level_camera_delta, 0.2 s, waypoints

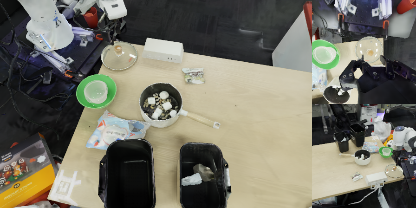R -176 641 639, -8 100 2, 33 0 94, 65. Camera 765, 0 89 45, 100 0 0

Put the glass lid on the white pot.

R501530500500500500501
